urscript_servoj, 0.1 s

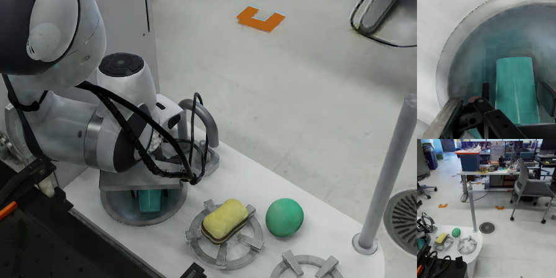R joints 19 85 -1 -82 -6 170 -18, 559 189 -26, 5 -1 -100, -68 73 -4, 58. Camera 135 -335 878, 50 44 -75, 66 -75 0
servoj([0.3291, 1.4764, -0.0162, -1.4353, -0.1093, 2.9693, -0.3085])
rq_move(86)

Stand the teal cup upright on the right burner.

servoj([0.3275, 1.4764, -0.0147, -1.4352, -0.1088, 2.9687, -0.3132])
